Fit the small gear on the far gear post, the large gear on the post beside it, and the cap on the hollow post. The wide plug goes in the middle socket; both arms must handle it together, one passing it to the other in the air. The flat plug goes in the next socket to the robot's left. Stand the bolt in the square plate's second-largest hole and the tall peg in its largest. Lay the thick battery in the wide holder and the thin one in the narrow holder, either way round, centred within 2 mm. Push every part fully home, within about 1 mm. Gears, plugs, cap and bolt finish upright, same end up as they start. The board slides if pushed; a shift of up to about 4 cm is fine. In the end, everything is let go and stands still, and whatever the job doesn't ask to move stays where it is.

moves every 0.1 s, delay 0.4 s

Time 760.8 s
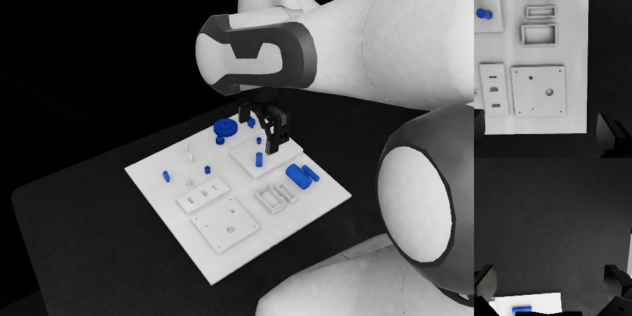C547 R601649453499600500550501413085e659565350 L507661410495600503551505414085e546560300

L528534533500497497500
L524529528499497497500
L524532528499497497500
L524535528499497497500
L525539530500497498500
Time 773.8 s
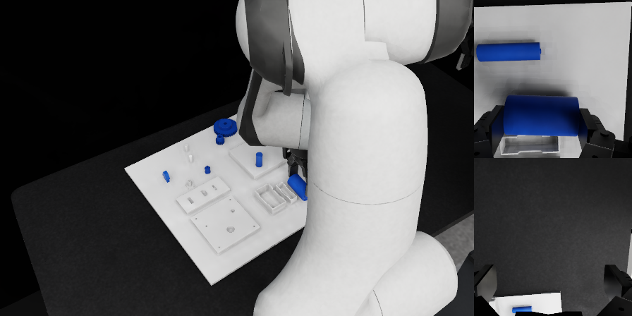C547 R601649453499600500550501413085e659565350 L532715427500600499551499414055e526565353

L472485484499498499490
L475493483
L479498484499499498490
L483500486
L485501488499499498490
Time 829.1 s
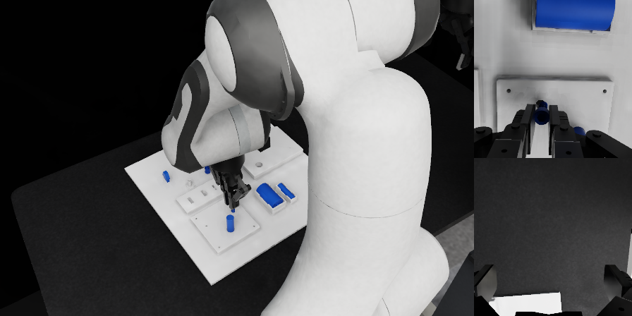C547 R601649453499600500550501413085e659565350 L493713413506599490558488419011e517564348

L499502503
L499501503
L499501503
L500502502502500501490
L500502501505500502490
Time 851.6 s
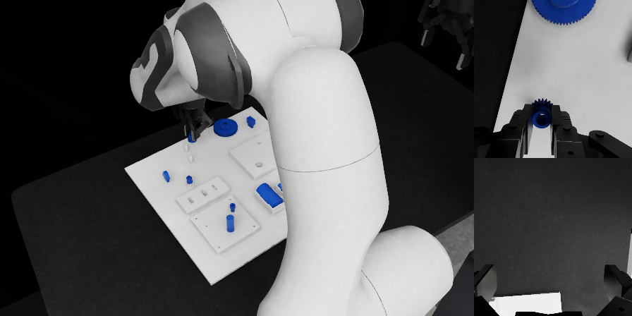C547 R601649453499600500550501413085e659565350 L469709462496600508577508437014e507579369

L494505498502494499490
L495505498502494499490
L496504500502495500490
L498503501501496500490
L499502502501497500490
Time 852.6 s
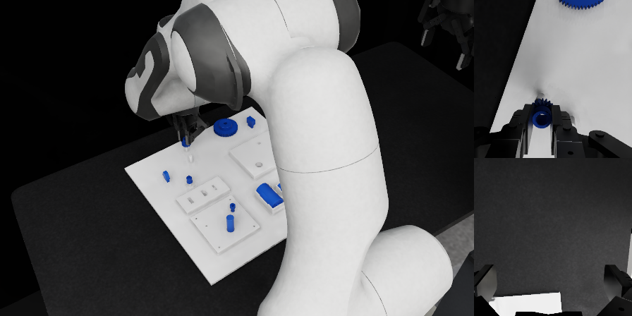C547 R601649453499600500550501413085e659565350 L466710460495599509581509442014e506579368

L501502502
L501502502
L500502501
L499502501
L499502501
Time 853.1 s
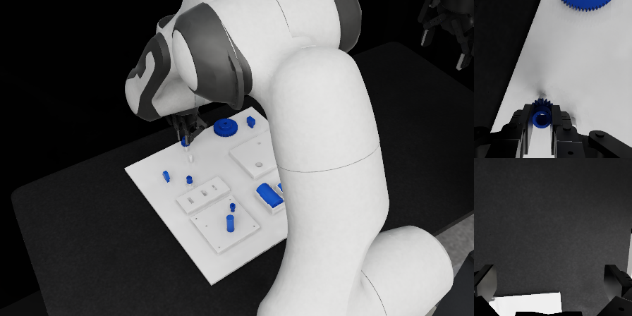C547 R601649453499600500550501413085e659565350 L466710461495599510582509444014e506579368

L499501501
hold
hold
hold
hold
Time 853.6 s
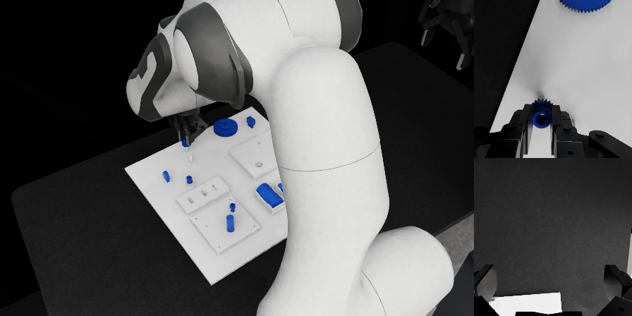C547 R601649453499600500550501413085e659565350 L466710461495599510582509444014e507580369

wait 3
L499502502
L500505502
L500506502
L500507502499500499490
L499507502
L499506503
L499505503
L499504503
L499503503
L499503503
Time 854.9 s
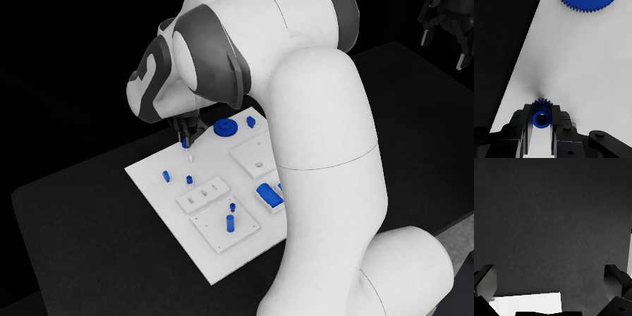C547 R601649453499600500550501413085e659565350 L466712461495599510582509444014e506581370

L499503503
L499503503
L499503503
L499502503
L499501503
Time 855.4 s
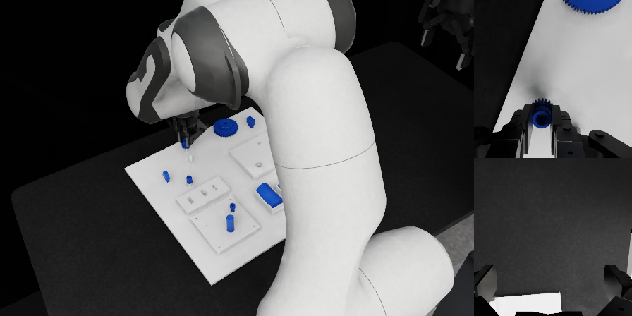C547 R601649453499600500550501413085e659565350 L465713462496599509582509444014e506582371

L499500503
L499500503
L499500503
L499500503
L499500503
L499500503
L499500503
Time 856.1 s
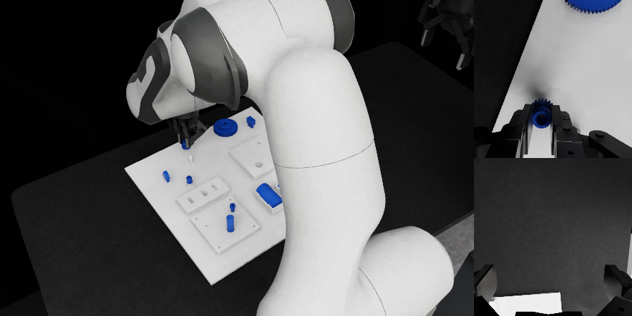C547 R601649453499600500550501413085e659565350 L465714462496600509582508444014e505582371

L499500503
L499500503
L499501503499500499490
L499503503497500499490
L499505502496501498490
L500506502495501498490
L500507502495501498490
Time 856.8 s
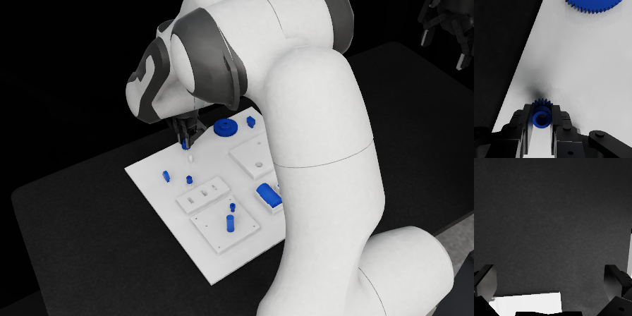C547 R601649453499600500550501413085e659565350 L465714462496600508582508444014e505583372

L500507501495501498490
L500506501496501498490
L500505500
L500503500
hold
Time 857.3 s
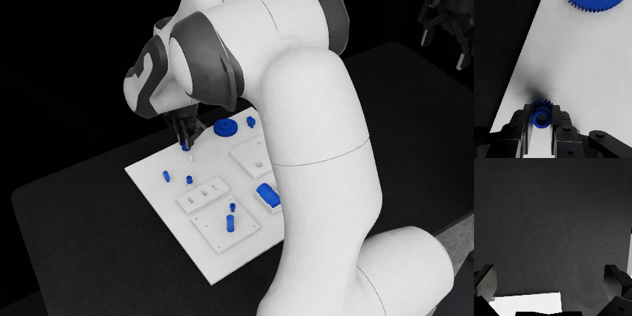C547 R601649453499600500550501413085e659565350 L465716462499600502583502444014e504585373

hold
hold
L501500499500500500540
L501499499500500500540
L502491499501500500540
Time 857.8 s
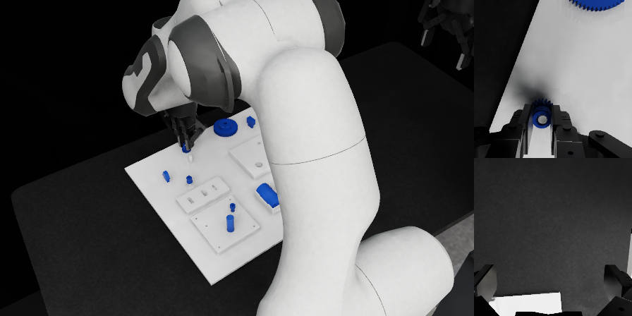C547 R601649453499600500550501413085e659565350 L465717463500600500583500444014e504587374

L503484499501500500540
L515481506501505500540
L526478512500509500535
L526481509499509500523
L531485510498511500511
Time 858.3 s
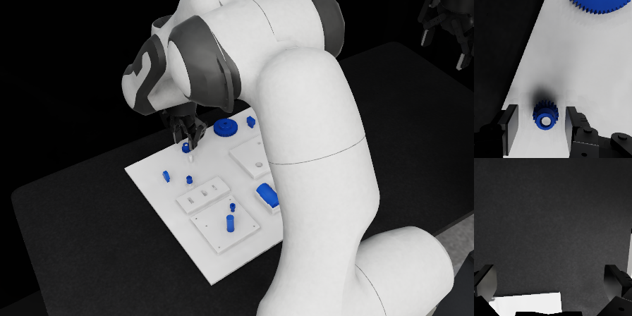C547 R601649453499600500550501413085e659565350 L465716464500600501583501444049e504587375

L533490512497513500500
L534493514497515501500
L524496508497512501500
L520502508497511502500
L515506507497511502500
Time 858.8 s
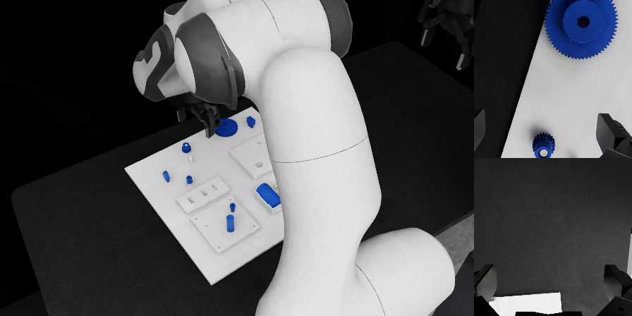C547 R601649453499600500550501413085e659565350 L474712472501600503576501435084e506587376

L513508506497511502500
L512507506497510502500
L509505504497508503500
L506505501497507503500
L503505499497506503500
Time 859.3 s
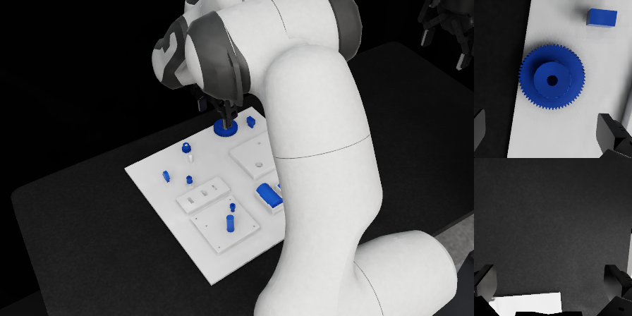C547 R601649453499600500550501413085e659565350 L485712479503600503566500425084e509589379

L501506497497505503500
L500506496497505503500
L500506496497505503500
L501506496497505503500
L500503495497504503500
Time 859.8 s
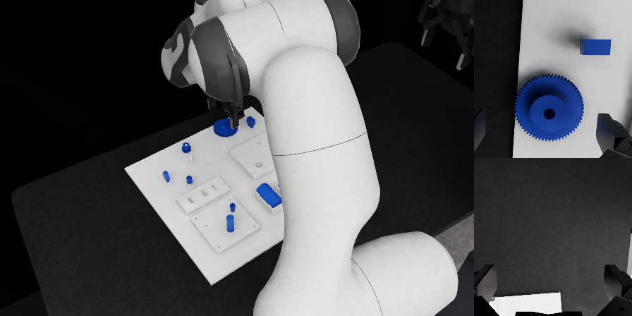C547 R601649453499600500550501413085e659565350 L488715483504600503561500421084e509592381

L499501494497503504500
L498499494498503504500
L497497493498503504500
L496497493498502503500
L496497493498502503500
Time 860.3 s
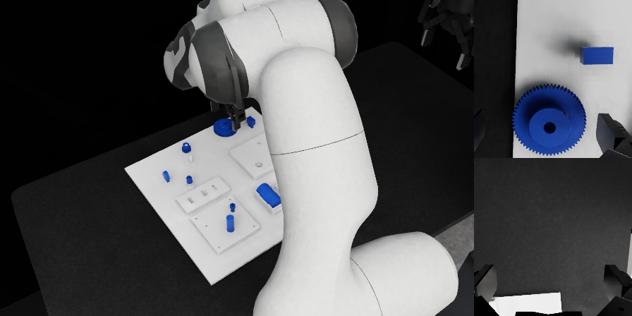C547 R601649453499600500550501413085e659565350 L490717483504600502559500419084e509594383

L497497493498501503500
L498497493
L499497494
L500496495
L500496496
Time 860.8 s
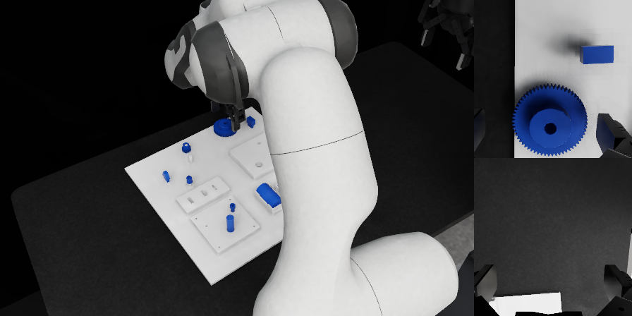C547 R601649453499600500550501413085e659565350 L489718483501600501557500418084e510594383

L501497496
L501498496
L501500496
L501500497
hold
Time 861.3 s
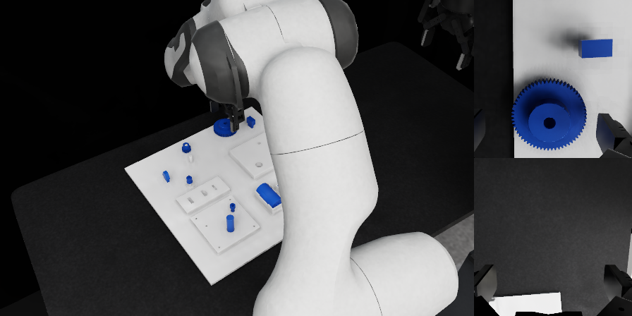C547 R601649453499600500550501413085e659565350 L489717483500600500557500418084e510594383

hold
hold
hold
hold
hold
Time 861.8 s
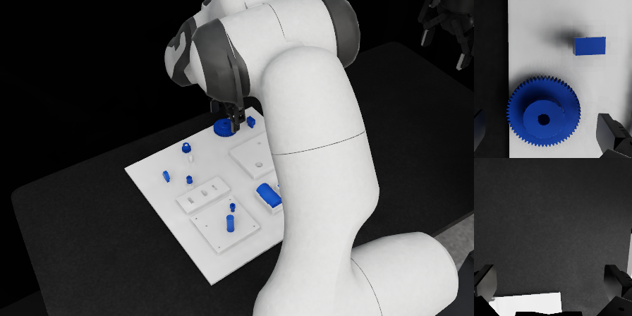C547 R601649453499600500550501413085e659565350 L489717481500600500558500418084e510593382

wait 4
L499501501500500500460
L499501501500500500460
L500501501500500500460
L500501501500500500460
L500501501500500500460
L500501501500500500460
L500501501500500500466
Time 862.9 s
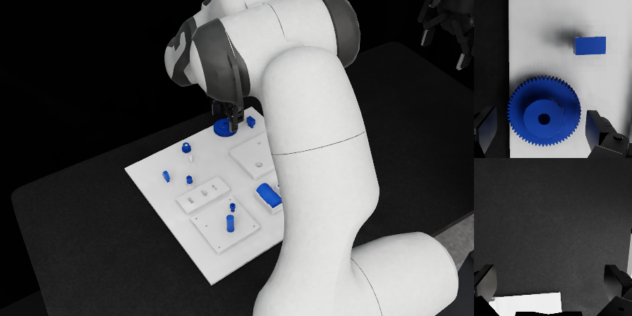C547 R601649453499600500550501413085e659565350 L489717481500600500558500418053e510593382

L500502501500500499469
L500502501500500499469
L500502501500500499469
L500502501
L500502501
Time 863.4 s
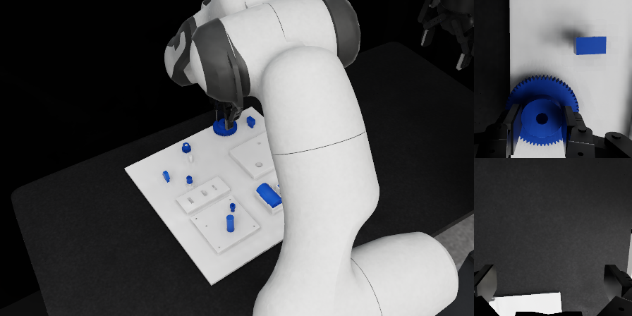C547 R601649453499600500550501413085e659565350 L489716482500600500558500418031e510592381

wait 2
L499494500
L498487499501499500490
L491480488502494500490
L484473477503488500490
L486475476502489500490
L485476465503486499490
L485479459503483499490
L488483461503483499490
L487486456503482499490
L486487456504481499490
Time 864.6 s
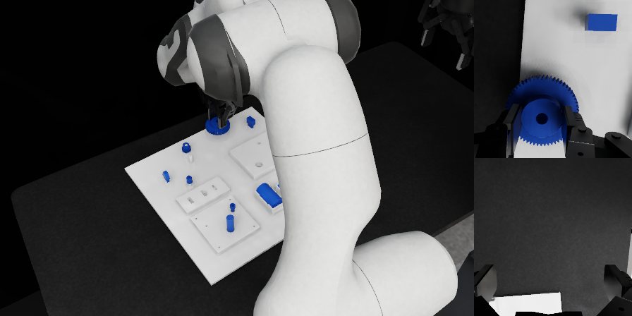C547 R601649453499600500550501413085e659565350 L483712478499600502565502424031e509589378

L488489459504483499490
L489491461503484499490
L492492466503486499490
L495493471503487499490
L497494476503489499490
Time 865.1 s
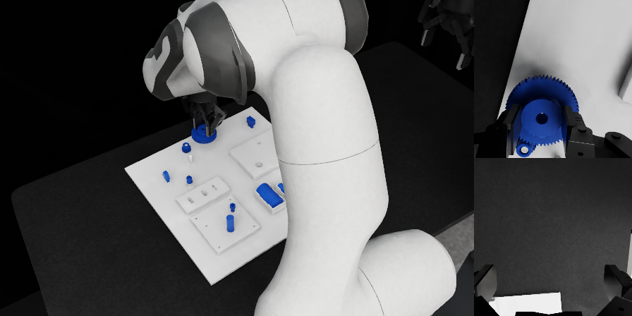C547 R601649453499600500550501413085e659565350 L474710466497600505580506440031e509581372

L499494479502491498490
L501493484502493498490
L501494487502494498490
L501496488502495499490
L501498488502495499490
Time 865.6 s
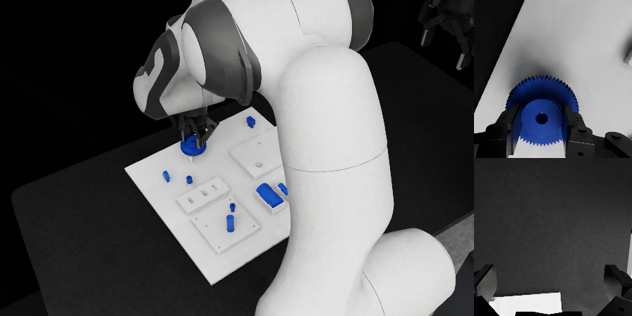C547 R601649453499600500550501413085e659565350 L470710457496600507587507451031e509578368

L501499488501495499490
L501499488501495499490
L502497490501496499490
L503496493502497499490
L504495494502498499490
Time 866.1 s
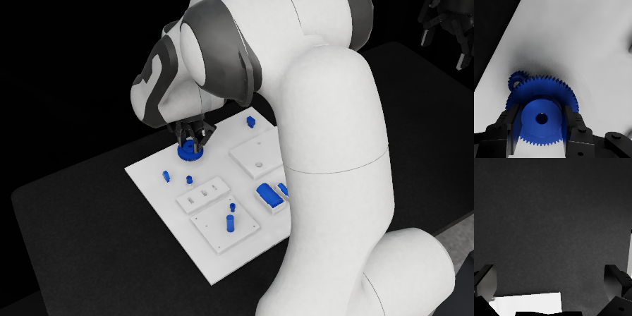C547 R601649453499600500550501413085e659565350 L468711454496600507589507455031e509577367

L505494495
L505494495
L505494495
L504494495
L503494496
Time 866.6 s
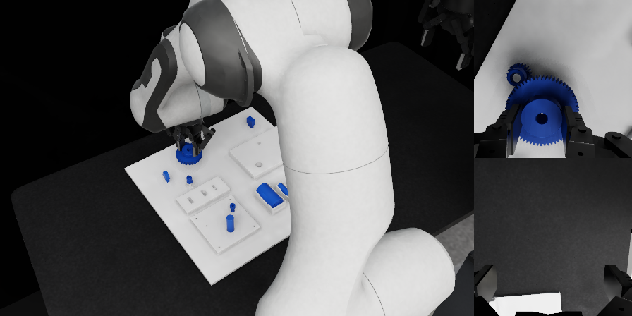C547 R601649453499600500550501413085e659565350 L468712453495600508590508457031e509577366

L502496498
L501498499
hold
L500502501
L500502501
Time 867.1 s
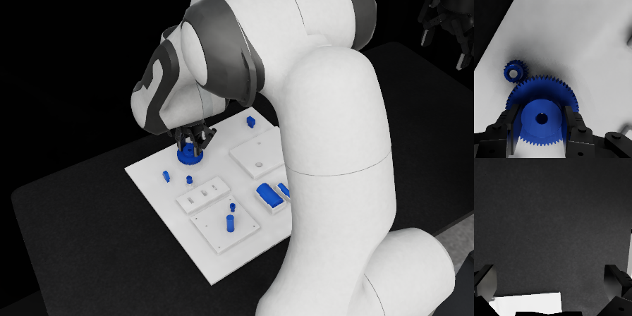C547 R601649453499600500550501413085e659565350 L469710452496600509591508458031e509576365

L500502502
L500502502
L500502502
L499502501
L499502501
L499502501
L499502501
L499502501
L499502501
L499502502
L499501502
L499501502
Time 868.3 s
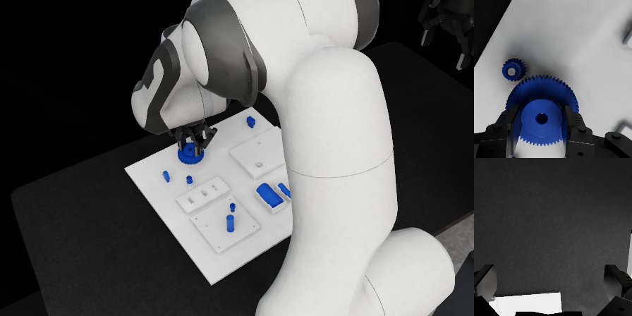C547 R601649453499600500550501413085e659565350 L469710451496600509590507458031e510575364

L499500502
L499500502
L499499502
L499503502
L499506502499500499490
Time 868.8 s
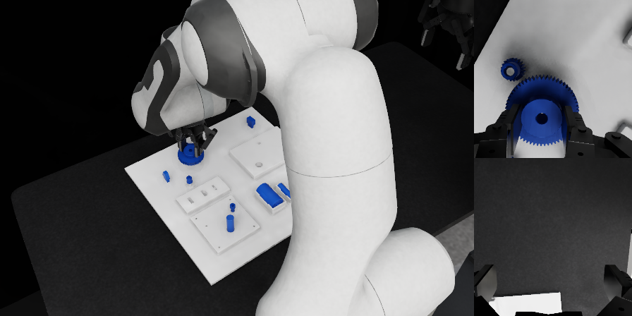C547 R601649453499600500550501413085e659565350 L469710452496600509590507458031e509576365

L499506501
L499507501
L499506501
L499504502
L499503502
L499503502
L499502502
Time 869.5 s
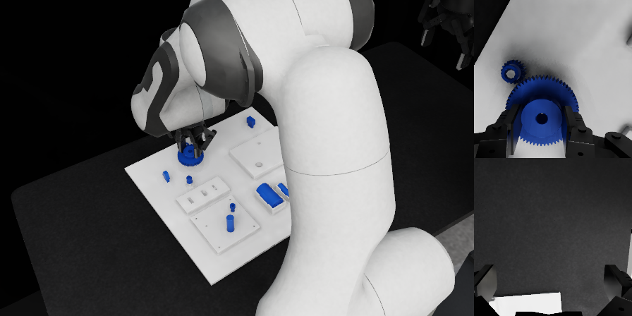C547 R601649453499600500550501413085e659565350 L469713452497600509590507458031e509577366

L499502503
L499502503
L499502503
L498502504
L498501504
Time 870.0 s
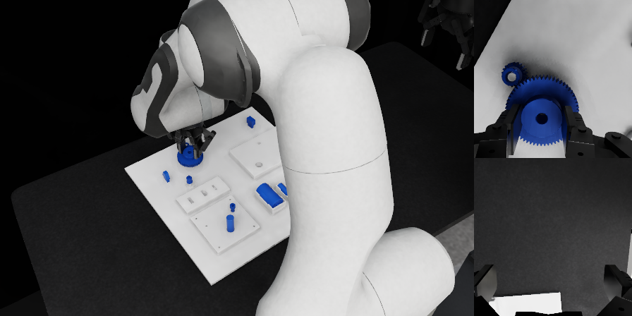C547 R601649453499600500550501413085e659565350 L468714453497600508590506458031e508577367

L498500504
L498499504
L498499504
L498499504
L498499504
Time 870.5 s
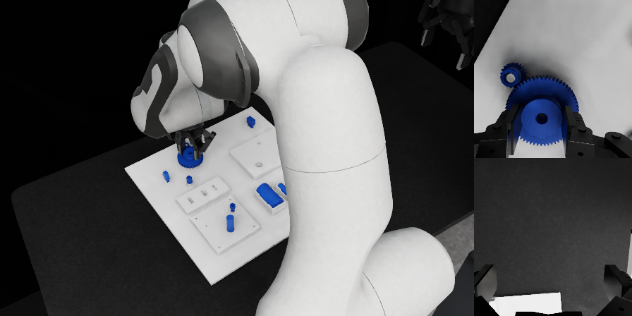C547 R601649453499600500550501413085e659565350 L468714453497600508590506458031e508578367

L498499504
L499499504
L499501503498500500490
L499502503497500499490
L499504503496500499490
L499506503495500498490
L499507502495500498490
L499507502495500498490
L500506501497500499490
L500505501
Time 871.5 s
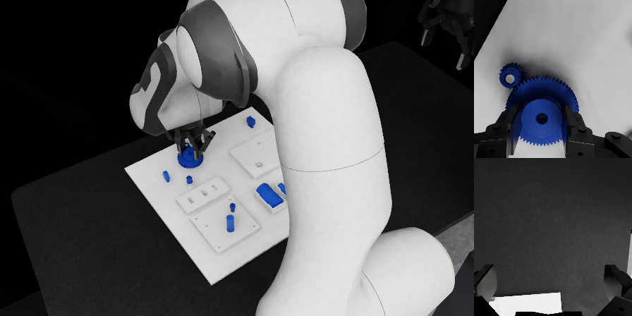C547 R601649453499600500550501413085e659565350 L468715453499600505591503458031e508579368

L500503501
L500503500
L500503500
L500503500
L500503500
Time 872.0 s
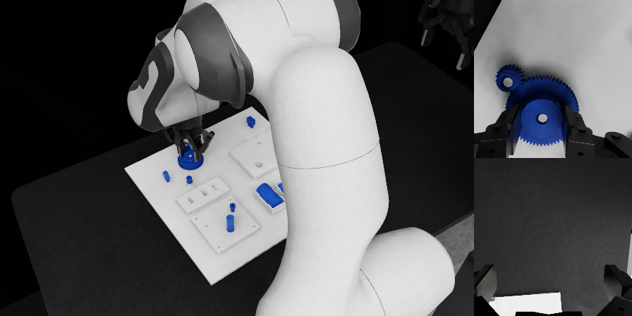C547 R601649453499600500550501413085e659565350 L468717453500600501591500458031e507581370

L500503500
L500503500
L500503500
R489503502500501500460 L500501501499500500540
R477506504500502501460 L500499501500500500540
R463511507500506502460 L499493501501499500540
R453515508500511503471 L500487499501499500540
R452517509499512503485 L501484496501499500533
R451518511498515504500 L499483491500494500521
R450517512498517505500 L498482486499488500509
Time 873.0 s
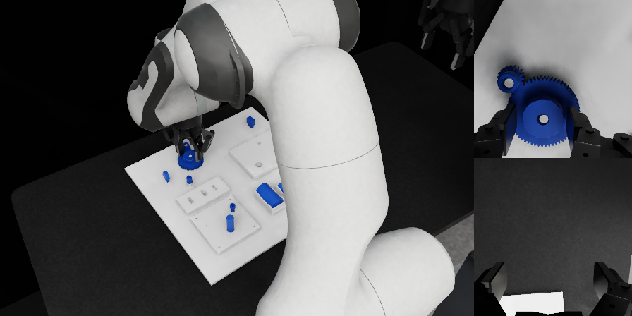C547 R596650454497600502548503412049e657564352 L468716454500600502591501458058e507581370

R452516512498518505500 L497482482499485500500
R451517511498518506500 L496484479498482500500
R450519511498519506500 L497485476497480500500
R452518510499518506500 L499487474497480499500
R451520510499519506500 L500488473497479499500
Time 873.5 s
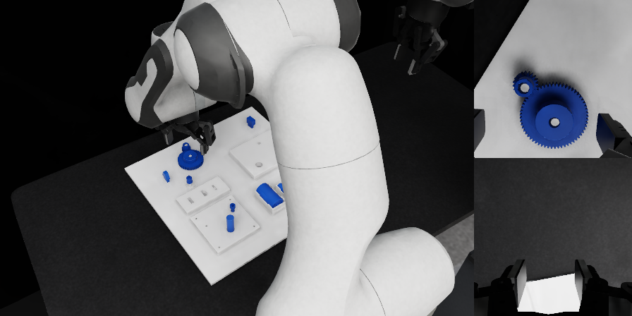C547 R580655457492600504530507405040e651561360 L465713456500600505594502466085e507580369

R450521510499519506500 L501489472497479499500
R452521510498518506500 L501490472497480500500
R452523510498518507500 L502491473497480500500
R451524511498519507500 L502491473497479500500
R453524510498519507500 L503492474497480500500
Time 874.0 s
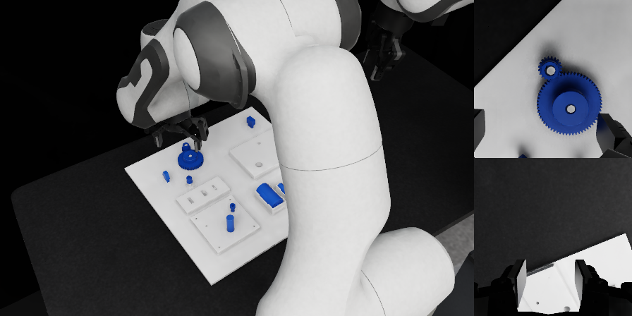C547 R564661460486599509507510401040e643558369 L461711453500600504599500488085e507579368

R452526510498519507500 L503493474497479500500
R452527510498519507500 L503494474497479499500
R455526511499518506500 L503494475497480499500
R457529512499518506500 L503495475497479499500
R457531514499519506500 L503496475497479500500
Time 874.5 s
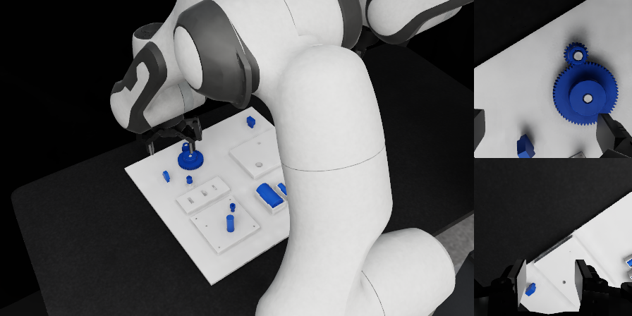C547 R550668463480597513486510401040e635557378 L458711449500600503600500508085e507578367

R460531514499518506500 L503497475497480500500
R460534513499518506500 L504500477498479500500
R459536513499519506500 L504502478498479499500
R461535511499518506500 L505503480498480500500
R461539510499518507500 L505506482498481500500
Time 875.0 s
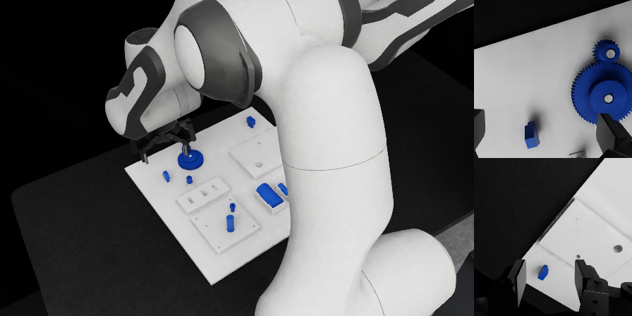C547 R535678466476595519461508408040e625559392 L454713445500600502594499533085e507578367

R463542510500518507500 L505509484498482500500
R466542510500517506500 L505511487498483501500
R471543509500516506500 L505509488499488501500
R475540509500514505500 L505506490499492502500
R479535508501513504500 L506502491499495501500
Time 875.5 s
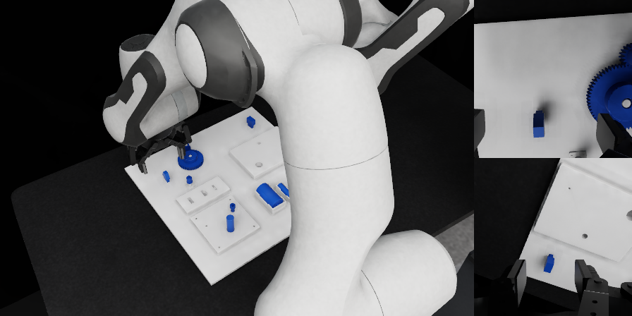C547 R524688468474593525442506419040e616564403 L454714442501600501586498551085e507579368

R482530506501512504500 L506499490499495501500
R485523506501509503500 L506498491499496501500
R489519506501506502500 L505498491499496501500
R493517507501505502500 L506498491499497501500
R495515508501504502500 L505497493
